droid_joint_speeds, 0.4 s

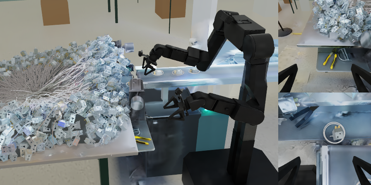R joints -10 27 -11 -91 -26 8 74, 446 -414 54, 53 -2 -85, -3 -100 1, 99. L joints -2 -4 3 113 6 0 -43, 443 225 116, 93 -1 -38, -1 -100 2, 99. Camera 820 1654 1031, -14 -87 -48, -99 16 0

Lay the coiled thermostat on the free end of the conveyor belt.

[-0.20, 0.14, 0.23, 0.52, -0.06, 0.02, -0.15, 0.01, 0.00, 0.00, 0.00, 0.00, 0.00, 0.00, 0.00, 0.01]
